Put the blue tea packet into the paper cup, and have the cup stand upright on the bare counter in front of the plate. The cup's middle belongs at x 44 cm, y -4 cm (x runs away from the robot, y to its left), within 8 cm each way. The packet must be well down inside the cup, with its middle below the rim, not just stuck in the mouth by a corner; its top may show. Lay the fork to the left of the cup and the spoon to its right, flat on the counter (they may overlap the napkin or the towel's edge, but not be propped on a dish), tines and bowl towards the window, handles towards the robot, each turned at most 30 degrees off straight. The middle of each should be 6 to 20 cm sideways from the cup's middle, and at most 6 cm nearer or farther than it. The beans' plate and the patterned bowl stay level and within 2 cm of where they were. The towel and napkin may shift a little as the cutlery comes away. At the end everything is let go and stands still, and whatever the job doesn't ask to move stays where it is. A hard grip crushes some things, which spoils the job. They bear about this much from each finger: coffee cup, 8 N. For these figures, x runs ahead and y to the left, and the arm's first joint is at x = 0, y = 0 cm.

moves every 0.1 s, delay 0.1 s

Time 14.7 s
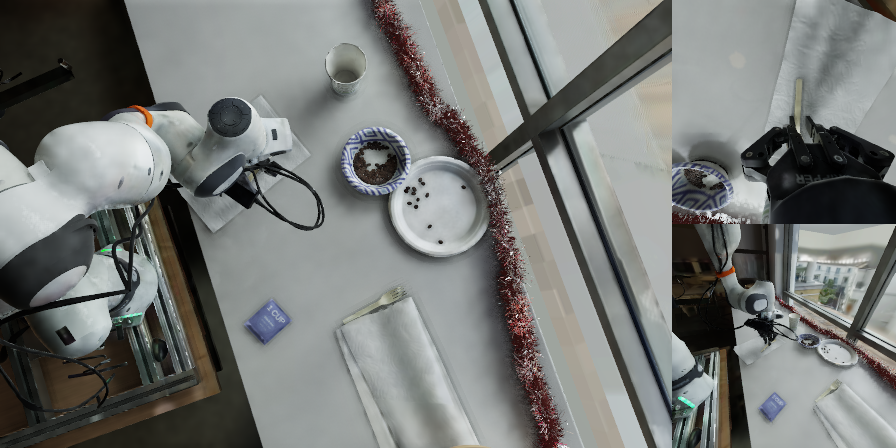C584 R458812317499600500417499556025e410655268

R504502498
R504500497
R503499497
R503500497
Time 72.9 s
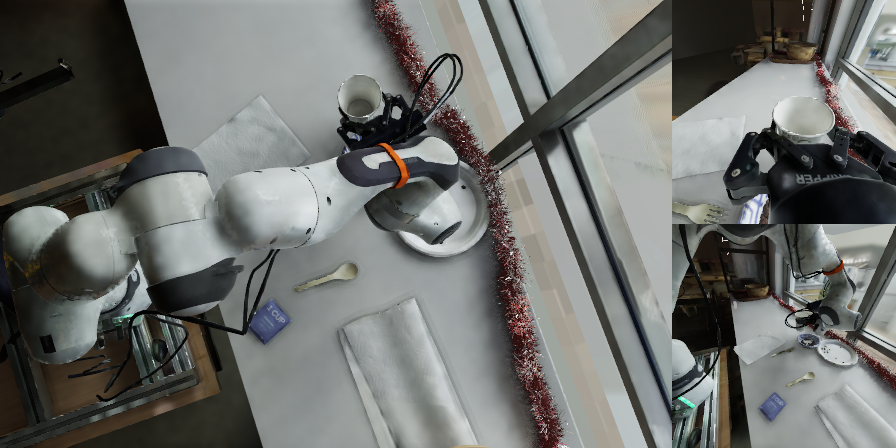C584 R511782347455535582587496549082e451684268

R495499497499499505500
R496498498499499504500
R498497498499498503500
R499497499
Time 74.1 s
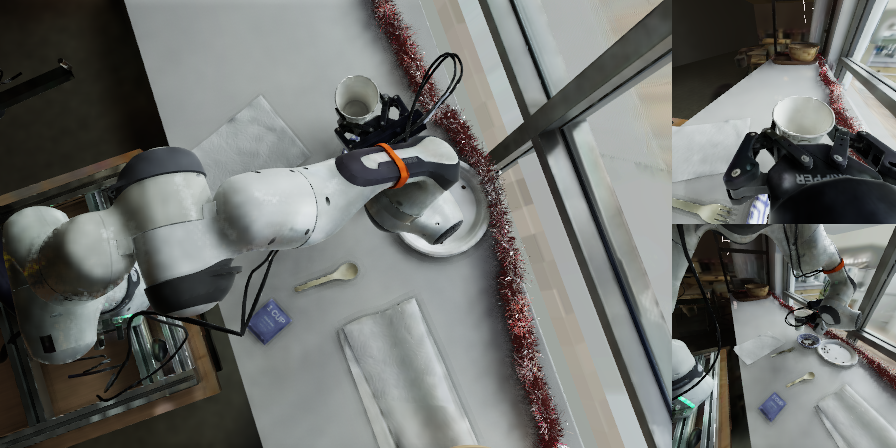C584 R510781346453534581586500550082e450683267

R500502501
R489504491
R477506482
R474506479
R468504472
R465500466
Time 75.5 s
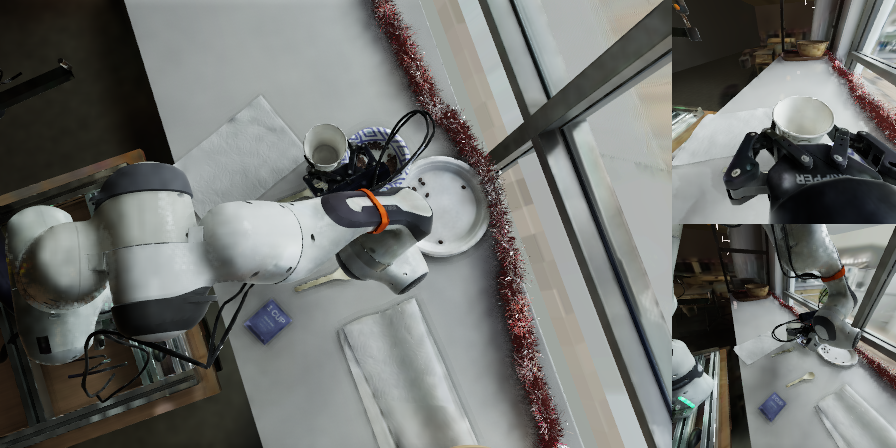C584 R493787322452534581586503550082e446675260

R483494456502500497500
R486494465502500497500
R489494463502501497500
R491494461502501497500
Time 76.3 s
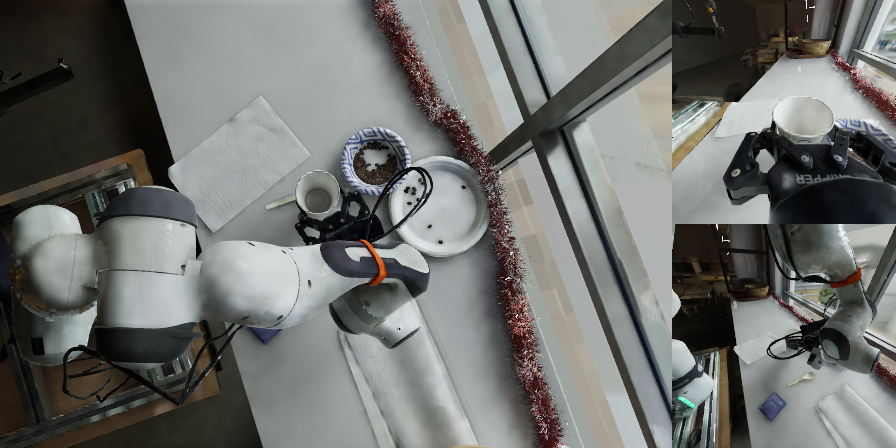C584 R490787298452534581586504550082e445674252

R495496458502500497500
R497496466502500497500
R499506474503500497500
R499515482503499497500
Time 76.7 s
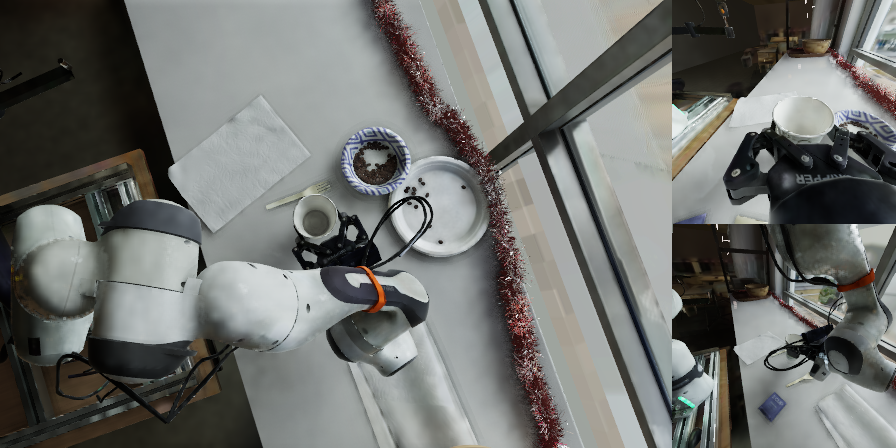C584 R489787286453534581587504549082e445674249

R499521487503499497500
R499523489503498497500
R500521490503499497500
R501517491502499497500
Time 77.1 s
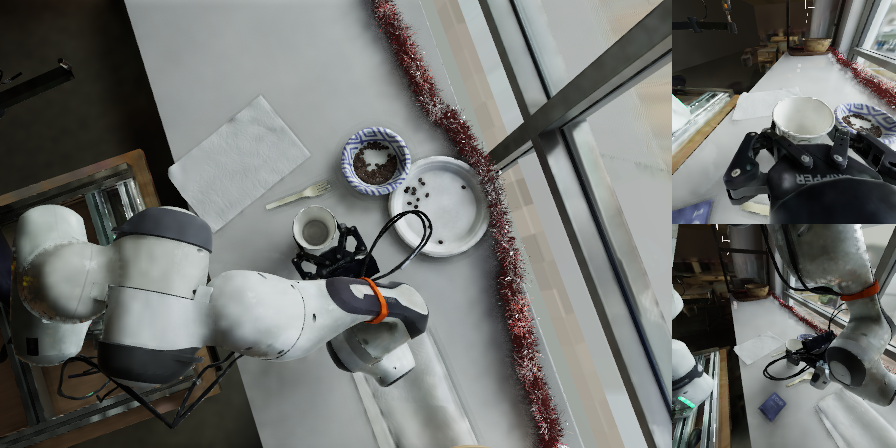C584 R489792282452534581587504549082e448677247

R501514493502499497500
R501511495502499496500
R500511497502499496500
R500508498502499496500
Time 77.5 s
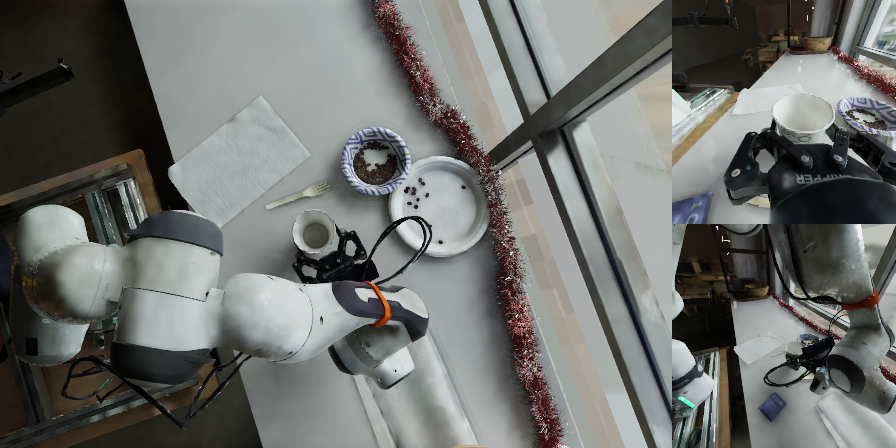C584 R489795280452534581587504550082e450679246

R500509498502500496500
R500510498502500496500
R500509498501500496500
R501507499501500496500
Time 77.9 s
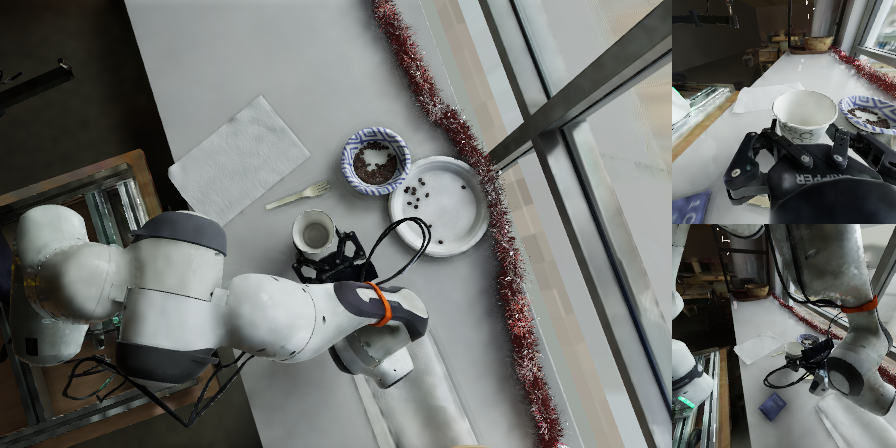C584 R488797280452533581586504550082e451681246

R502506499501500496500
R502504499501500496506
R502504499501500496506
R502504499501500496500
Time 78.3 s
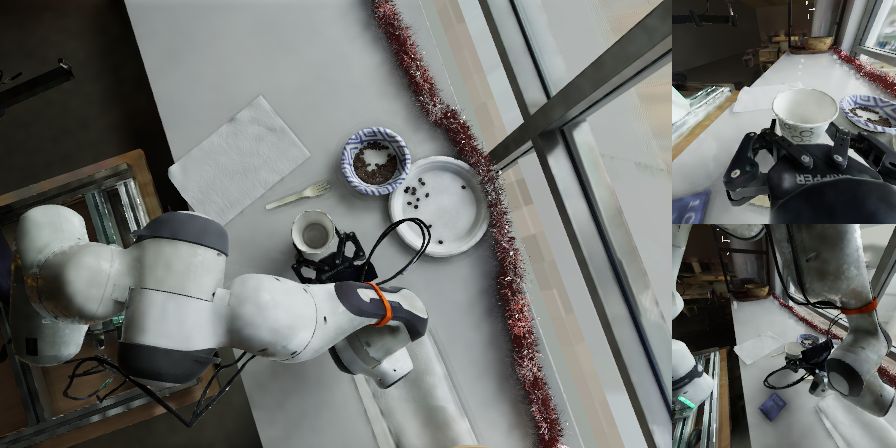C584 R488798280452533581586504550084e451681246

R502504499501500496500
R501503500
R501502501
R500501502
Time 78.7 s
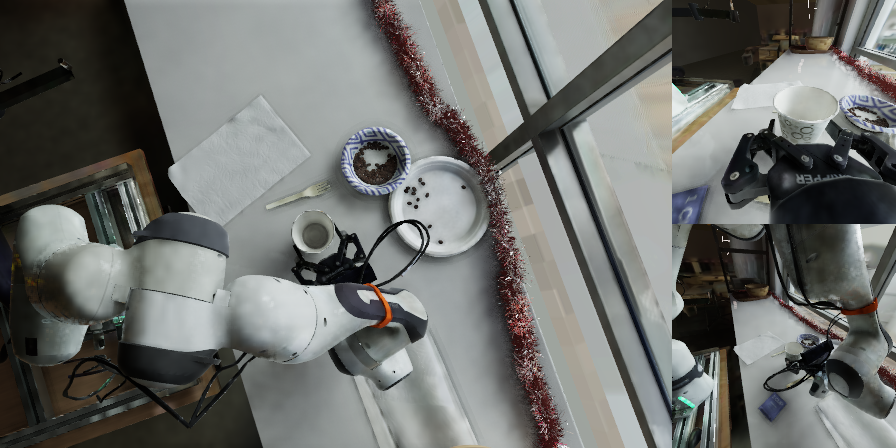C584 R489799279452534581586500551088e451681246

R500500502
hold
hold
hold
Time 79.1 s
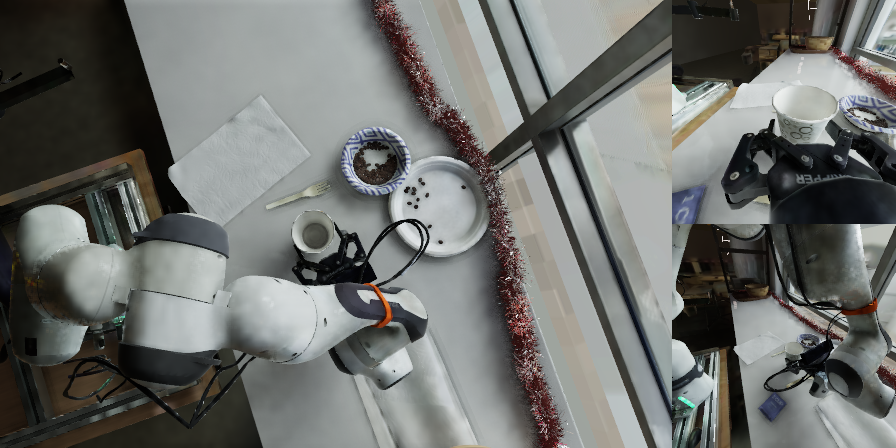C584 R489799279453534581586500550088e451681245

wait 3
R506497488
R514494475
R516493472
R517487464
R515482461501498502500
R515479459501496502500
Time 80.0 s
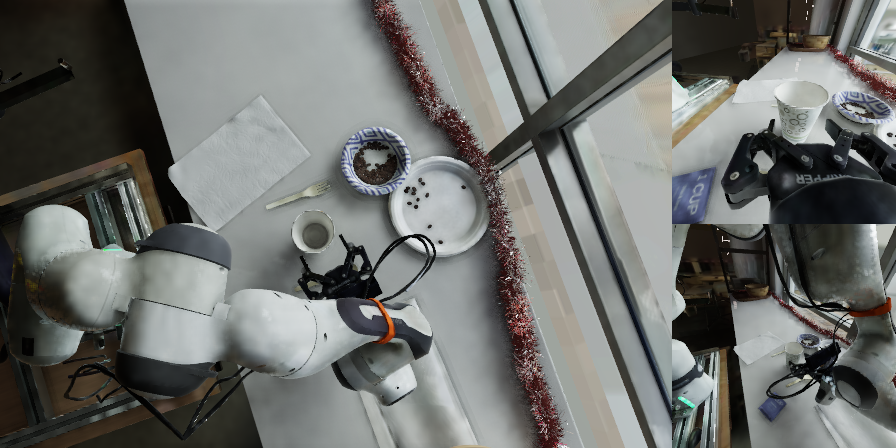C584 R493797272455536582587498549088e451682242

R507484464500489499500
R499490470499482496500
R490496477499476494500
R486500481499473493500
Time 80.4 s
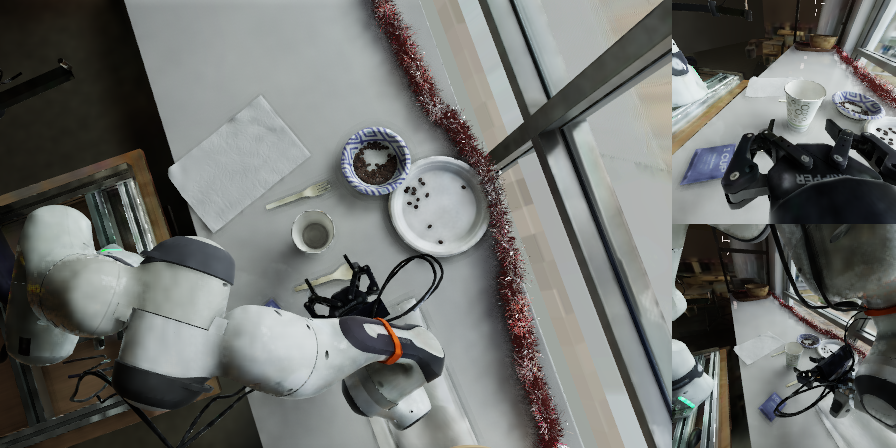C584 R495793261450538577583495556088e452683239

R484502484499472492500
R483502484499472491500
R483501484499472491488
R484500483498472490488
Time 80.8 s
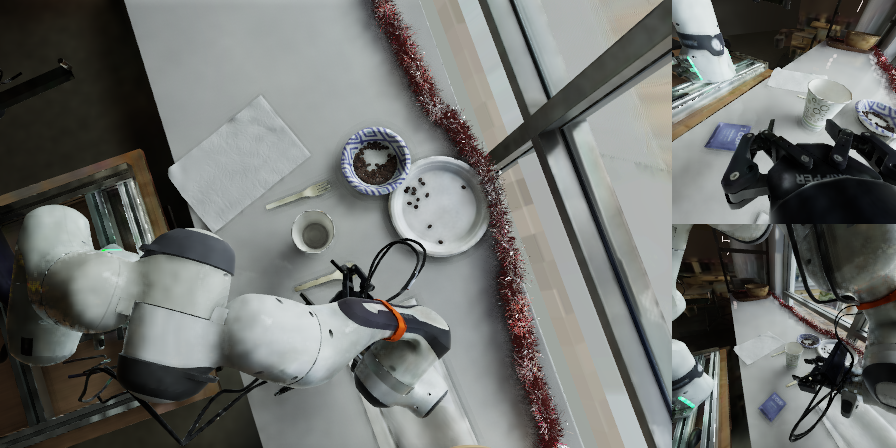C584 R489795255435545562564489576087e452683242

R485500482498473489492
R485498482497473488500
R483497483498474488500
R480497484498474488500
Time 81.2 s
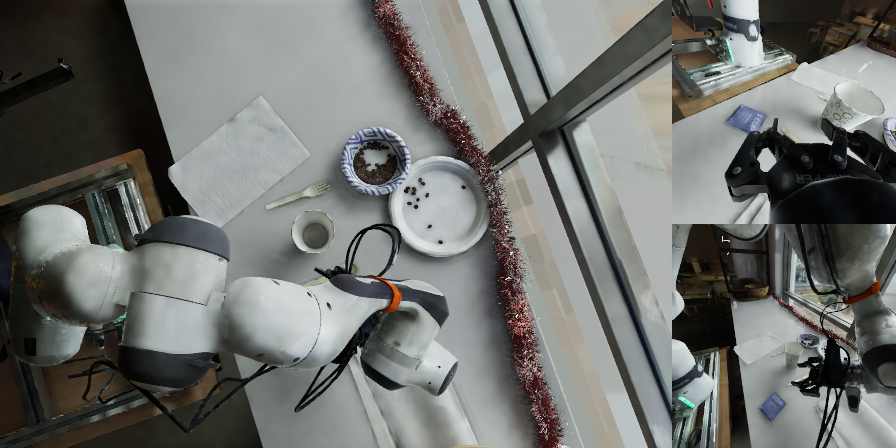C584 R485797250426553542540485590077e451681246

R478497484498474488500
R477497484498474488500
R477496484498474488500
R477496485499474488500
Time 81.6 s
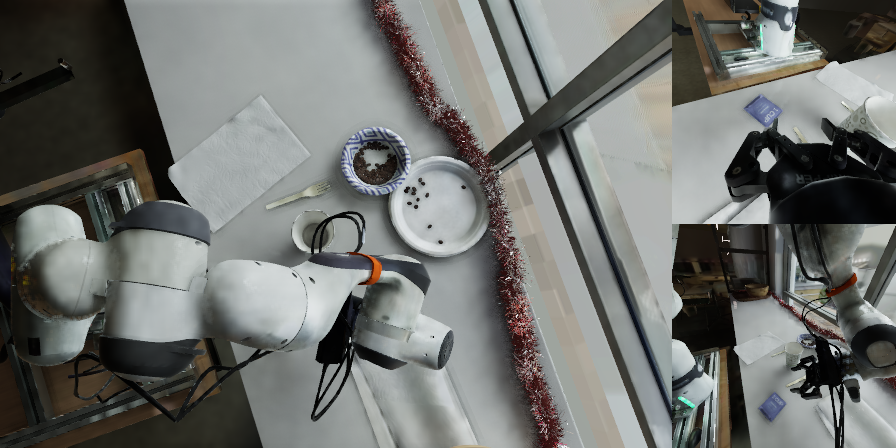C584 R481798244425562521514484598077e446675249

R477496485499474488500
R477496484499474488500
R476496484499474488500
R476496484499474488500
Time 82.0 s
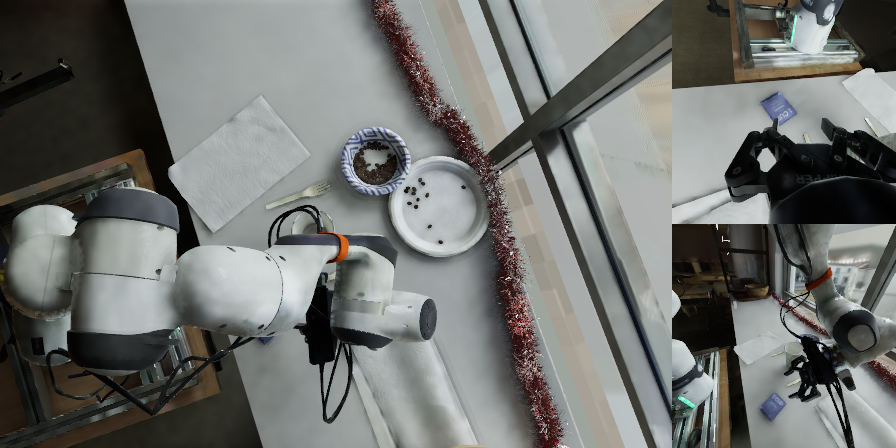C584 R476799239430571500486486598077e439668252

R477498486499474488500
R477500487499474488500
R480503490499475488500
R483505492500478489500
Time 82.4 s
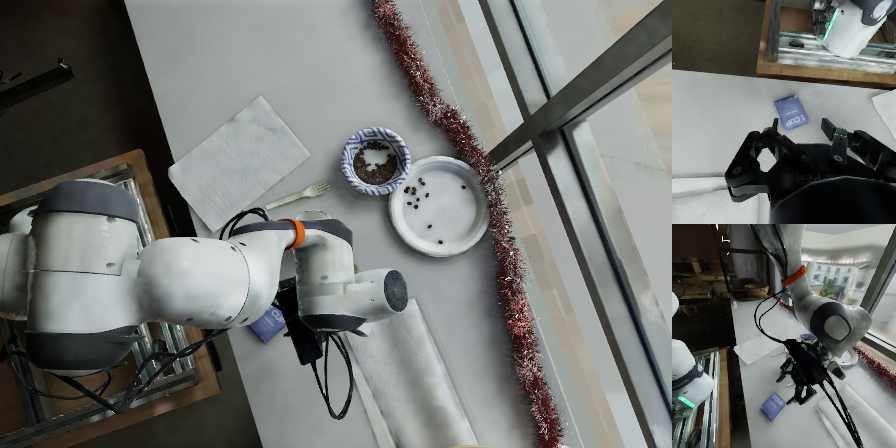C584 R472801234440578482460491591077e430662253

R486504495500481491500
R490501497501487494500
R494500498501489495500
R497501498500490495500
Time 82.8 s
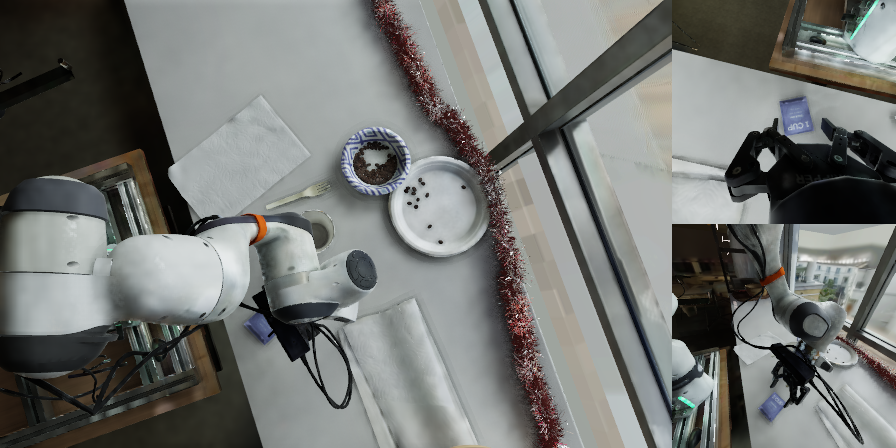C584 R468804232451583472444496583077e424658253

R498503498500489495500
R497504499500489495500
R497503500500490496500
R497500500500493497500
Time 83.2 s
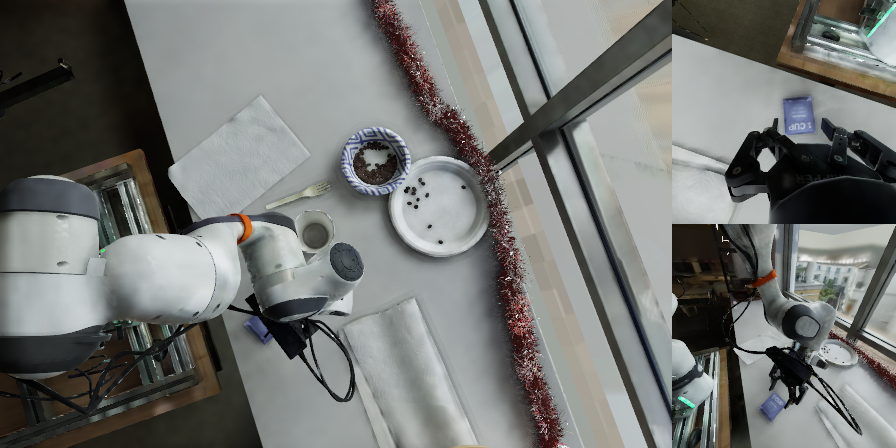C584 R468807232458585467436498577077e422657253

R498497500499496498500
R499495500499498498500
R500494499
R500494499
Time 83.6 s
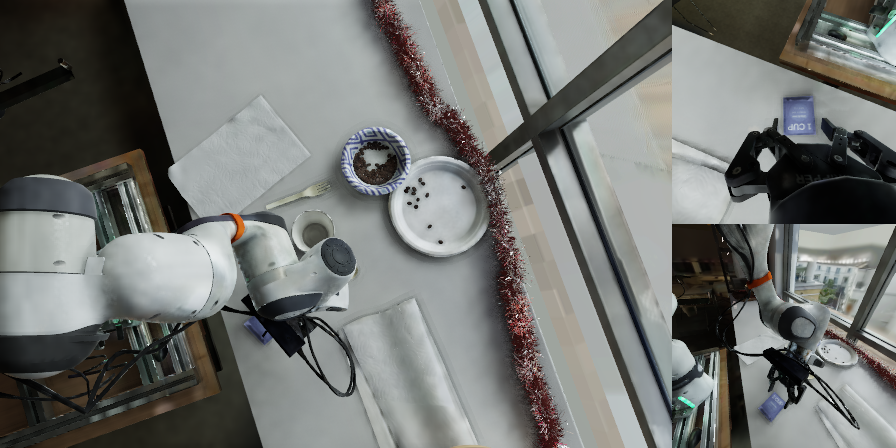C584 R468808232461585465432499574077e421657253

R499495499
R499495500
R499497499
R499498499
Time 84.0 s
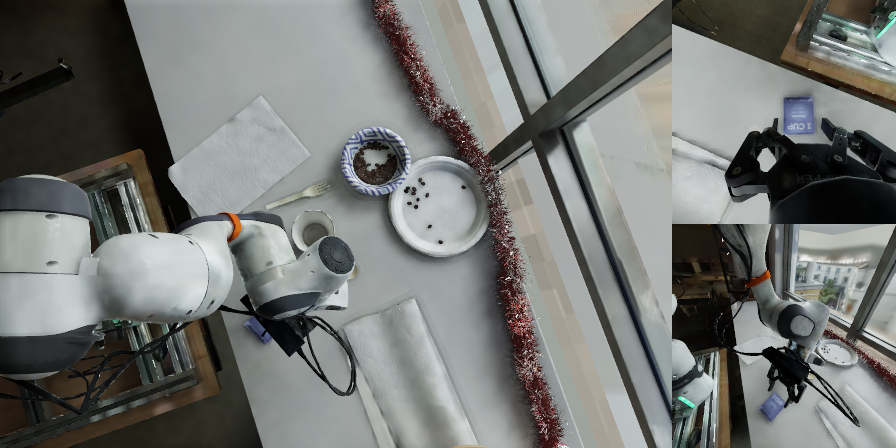C584 R468807232462585465432500573077e420656253

R499499498
hold
hold
hold
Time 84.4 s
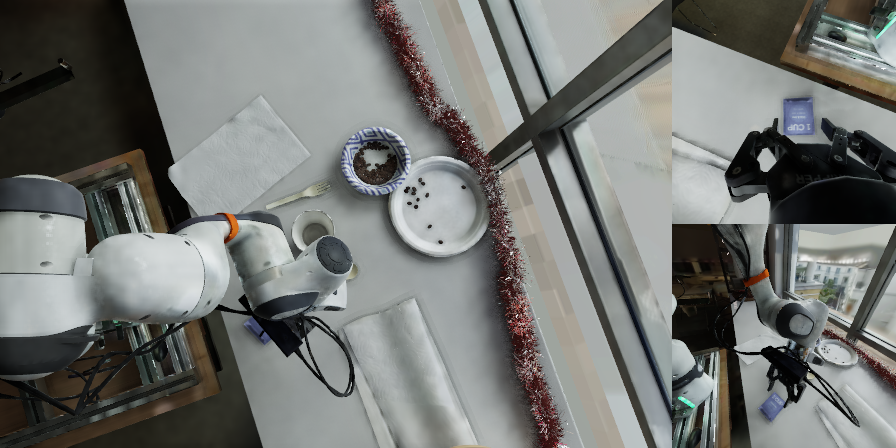C584 R468806232462586465432500573077e419656252

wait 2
R501507501
R501512502
R502516503
R502518503
R502517502
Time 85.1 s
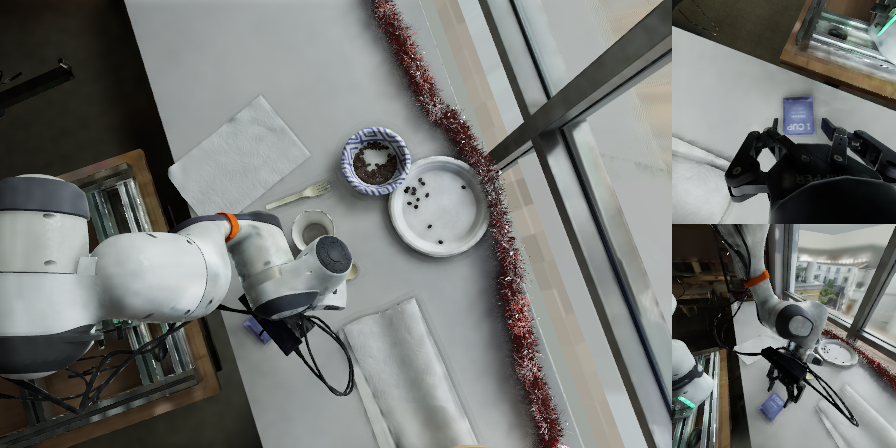C584 R468807232463586465432501574077e420656253

R502516502
R503515502
R504514502
R505513502
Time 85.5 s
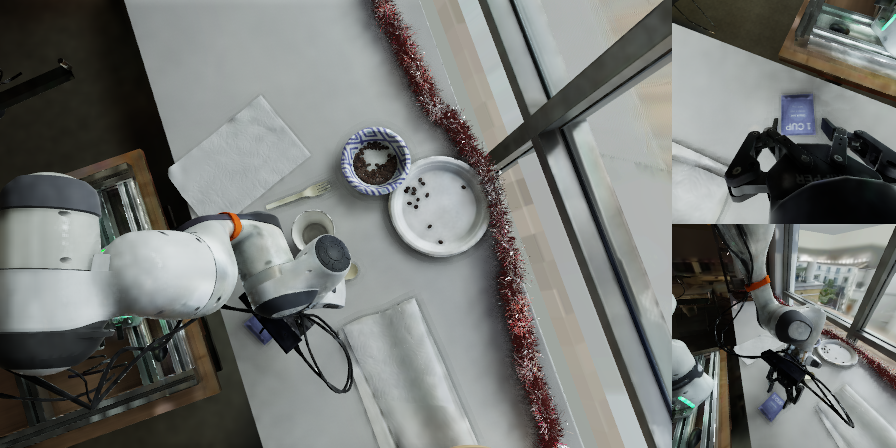C584 R467811233462586465432500574077e423658254

R505512502
R505510501
R506508501
R506507500
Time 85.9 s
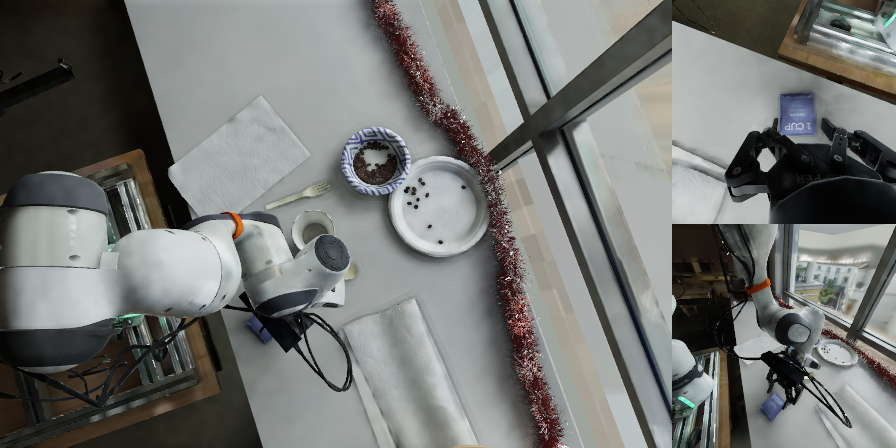C584 R467813233462586465432500573077e424658254

R506506501
R506506501
R506506501
R505505501
R503504501
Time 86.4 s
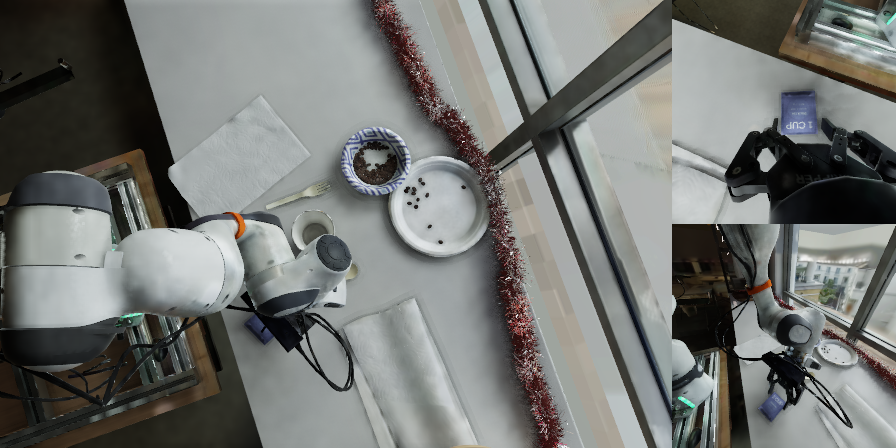C584 R468814233462586464432501573077e425659254

R501503501500500501480
R500501501501500500480
R499499501501500500483
R497498500501501500492
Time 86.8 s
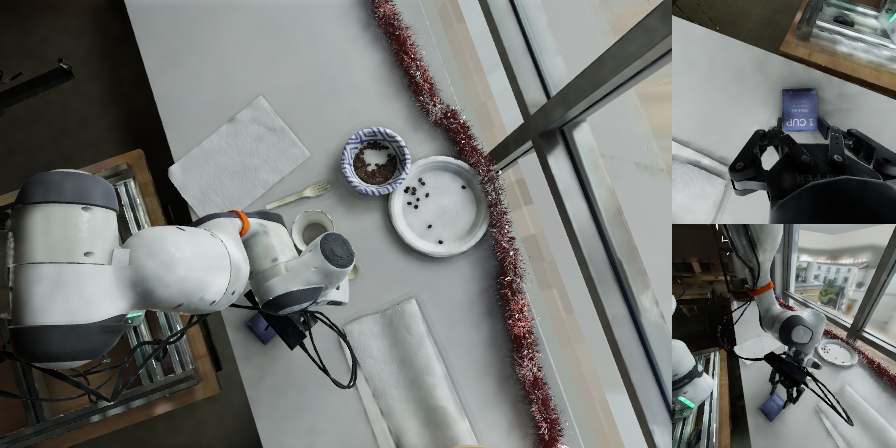C584 R469814233462585464432501573064e426660255

R497498500501501500493
R497498500501501500493
R497498500
R497498500
R497498500
R497498500
R497498500
R497498500
R497498500
R497498500
R497498500
R497498500
R497498500
R497498500
R497498500
R497498500
R497498500
R497498500
R497498500
R497480500
R497463501
R499451506507498497490
R500443511513495494490
R498442517520492492490
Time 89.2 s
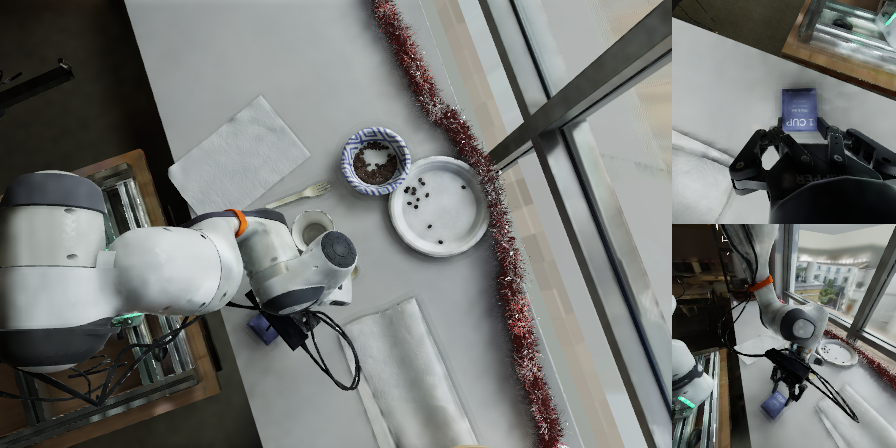C584 R472809234465587465431502572063e422657253

R494445519524490491490
R492448519526490490490
R492452520527489489490
R494455521527488488490
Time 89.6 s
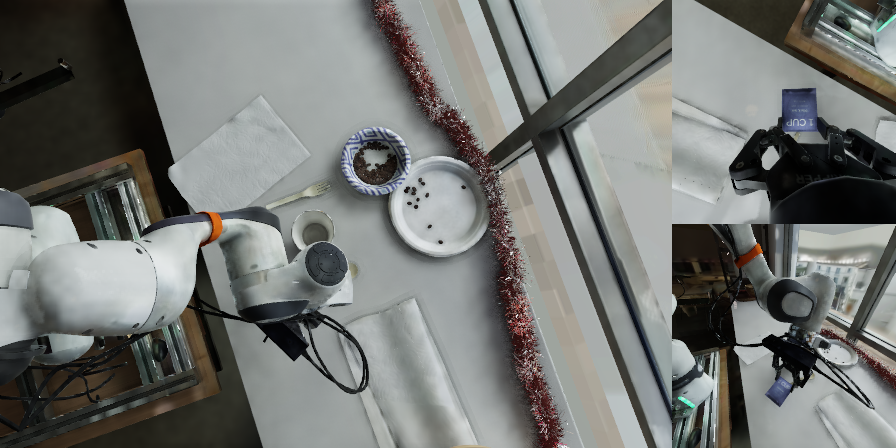C584 R475794239475595480425494566063e404651249

R496457523527488487490
R497459524527488487490
R498459526527487486490
R499460529527487486490
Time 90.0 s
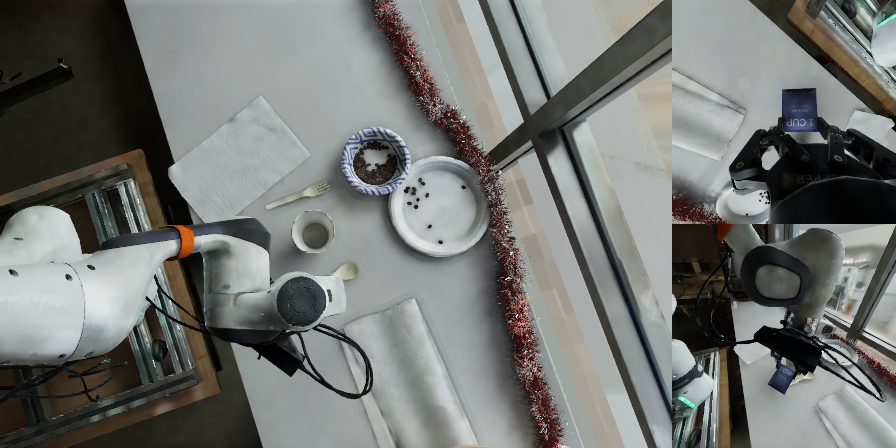C584 R477782244486599500418489557063e388649243

R500461531528487486490
R501463534528487486490
R502465537528487486490
R503470541528486487490
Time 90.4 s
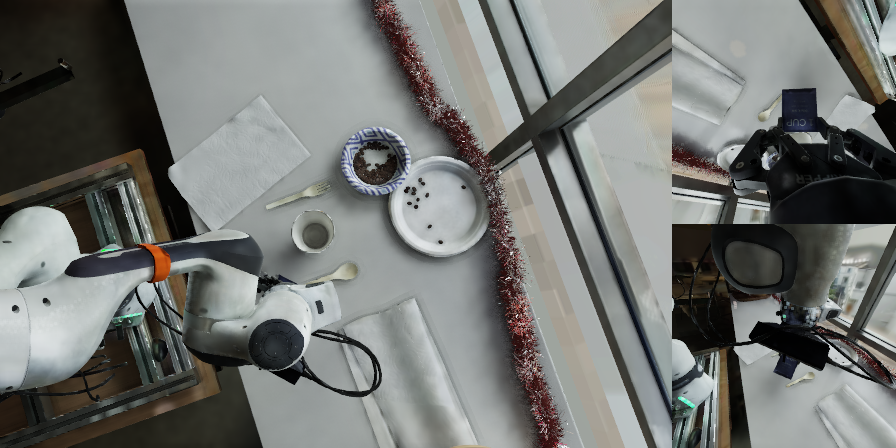C584 R480772250498597523412488546063e378651237

R504474544528486487490
R506480546527486487490
R509484546527486487490
R511490544525487486490
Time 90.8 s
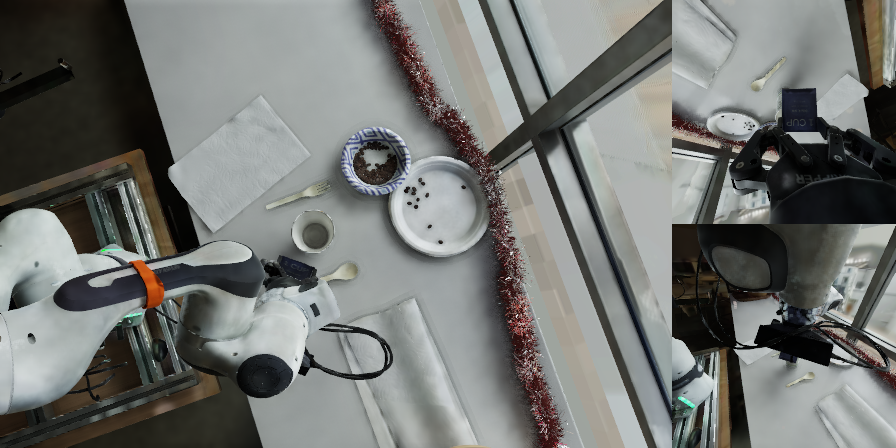C584 R483766261505589546406489532063e375652230

R512494538523489487490
R512496531519491488490
R509498521513493491490
R508499517511494493490
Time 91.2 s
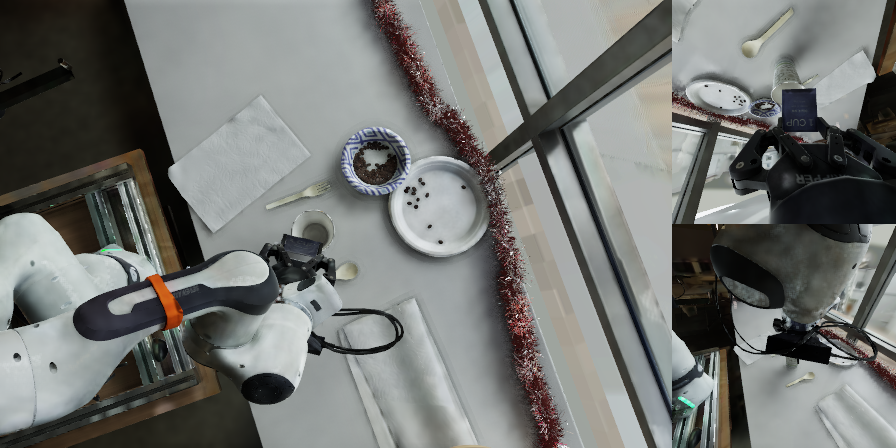C584 R486764272508577564403492522063e379653225

R508499515510495493490
R508499515510495493490
R507499513509496494490
R506499513508496494490
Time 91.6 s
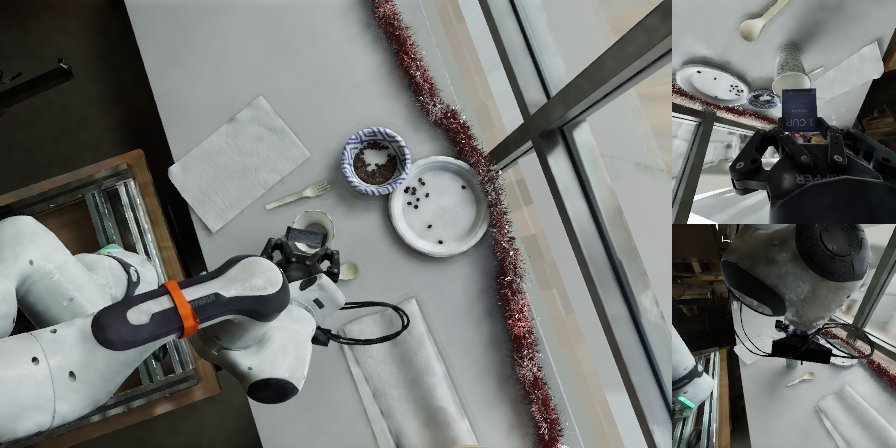C584 R488765275509571570402495518063e383654223

R506499512508496494490
R506498512508496494490
R505498510508496495490
R503498508506497496490
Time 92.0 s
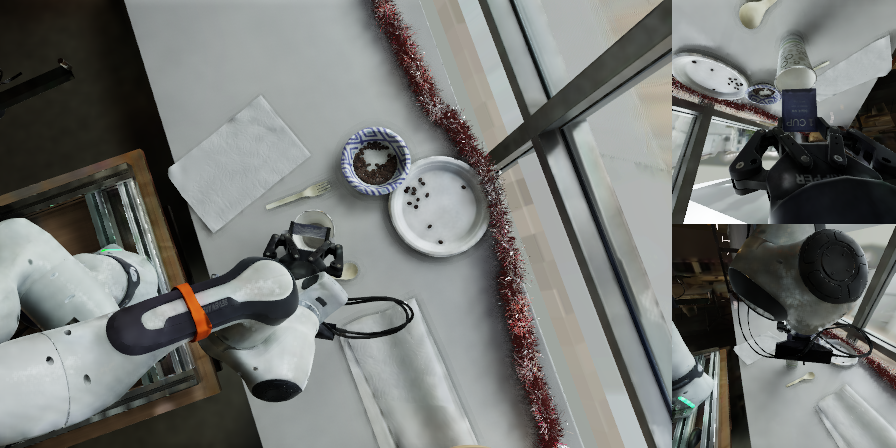C584 R490765278510567573401498515063e386654223

R501497506505497497490
R500496505504497497490
R500496505505498497490
R499496505505498498490
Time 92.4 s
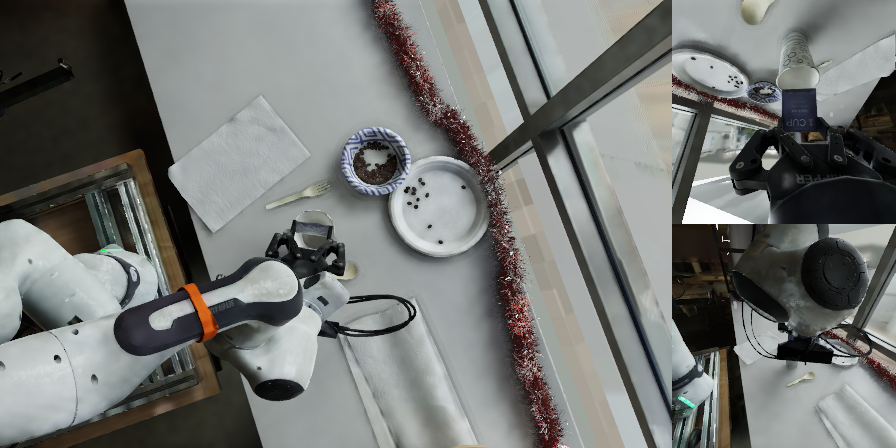C584 R491765279510567574401498514063e387653223

R498496504504498498490
R498497503502498499490
R499497502
R500498502
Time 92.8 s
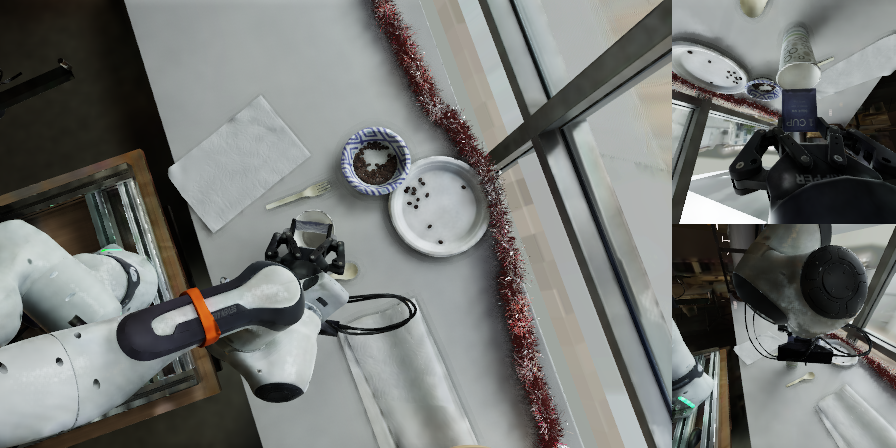C584 R490765279510564576401500513063e388654223

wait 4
R499502500
R499504501
R499516501
R499527500
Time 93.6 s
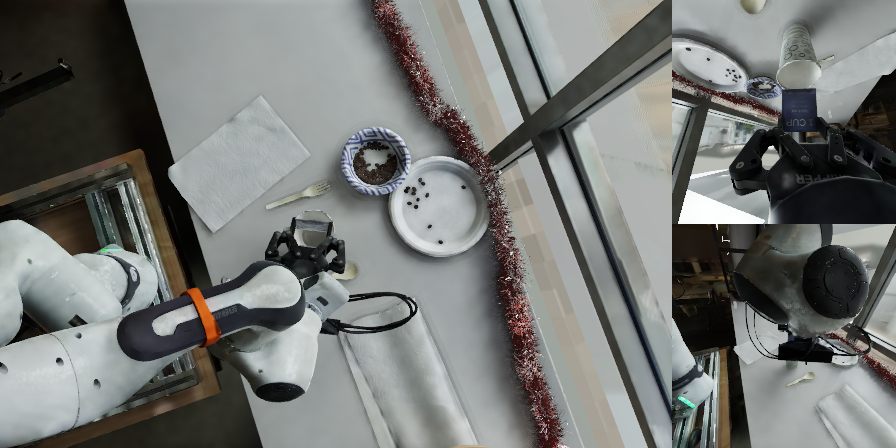C584 R491764280510563577401500512063e389654223

R498536499
R498539498
R498536498
R499527497497500501490
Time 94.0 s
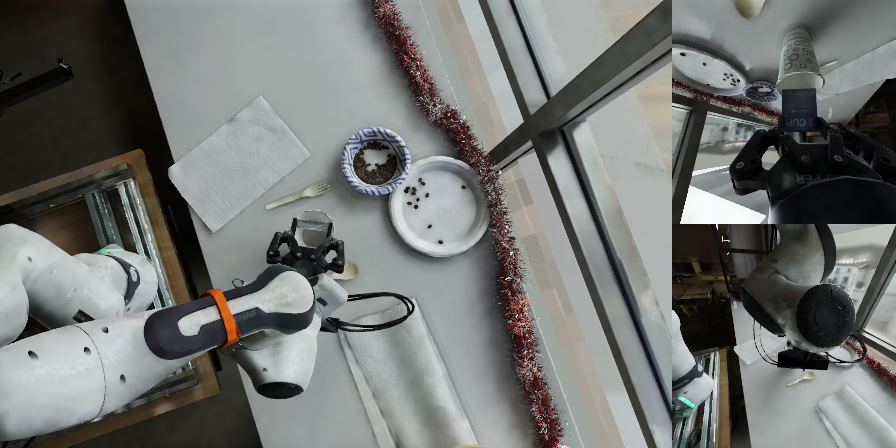C584 R490771281510561578401500513063e394653225

R500522497
R501517497
R501516497
R500515497
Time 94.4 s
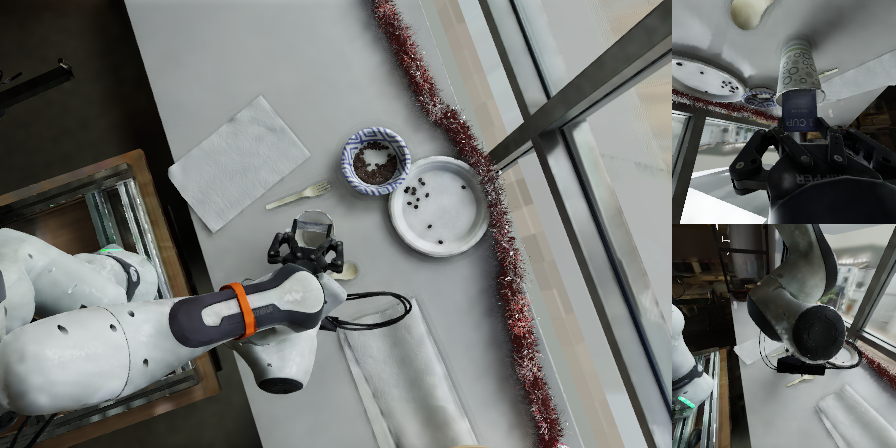C584 R490778281510562578401500513063e400652232

R500515497
R500515497
R500515497
R499514497
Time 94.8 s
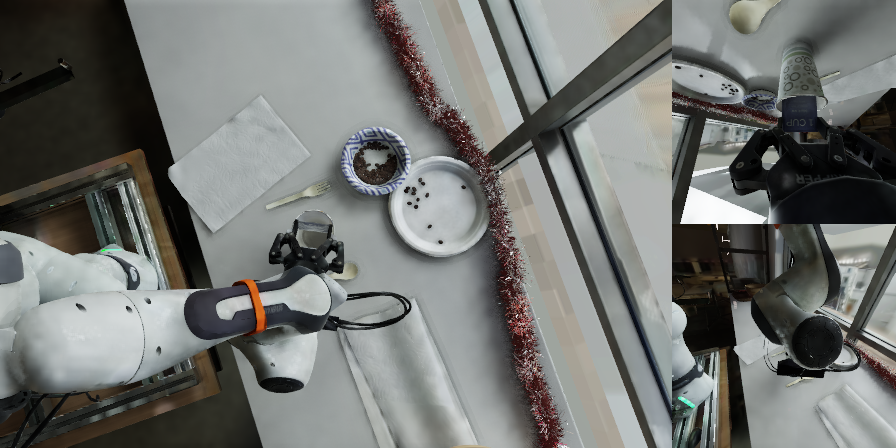C584 R490780281510561578401500513063e404652237

R499511496497499501490
R498509496
R498506497
R498505497
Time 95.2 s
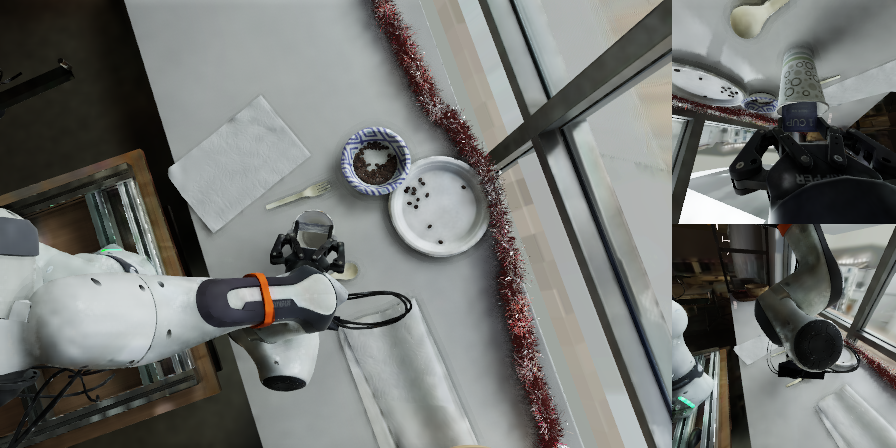C584 R491782280510562578401500512063e407652244

R498504498
R498503498
R498502499
hold
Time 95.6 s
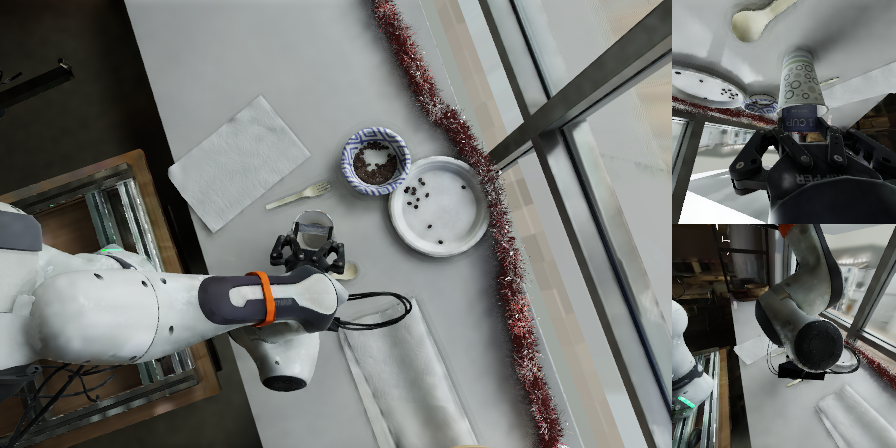C584 R490783280509563577401500512063e407652245

hold
R499501500500500500525
R499501500500500500525
R499501500500500500524
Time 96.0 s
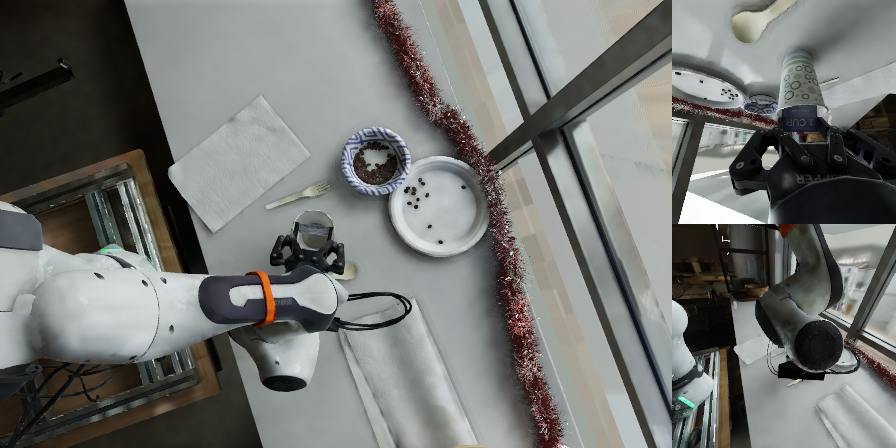C584 R490783280509563577401500512068e408652245

R499500501500500500514
R499500501500500500505
hold
hold
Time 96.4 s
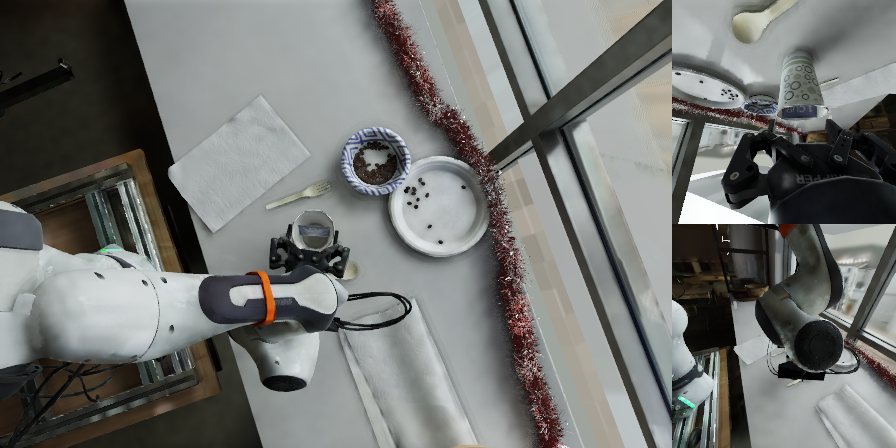C584 R490783280509563577401500512088e407652244

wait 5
R500489497
R499479493
R499463487
R500447483503502499500
R500438480504503499500
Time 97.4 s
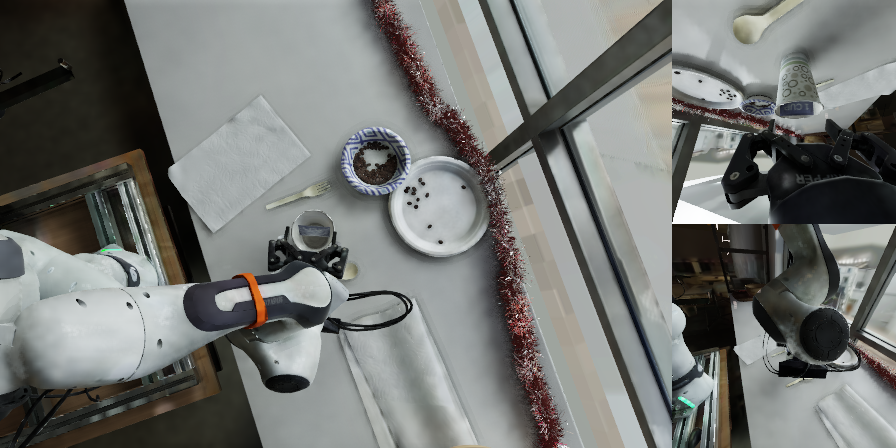C584 R489782279507566575400499510088e404652238

R499435479504504499500
R497454485503503499500
R494473493
R491490499
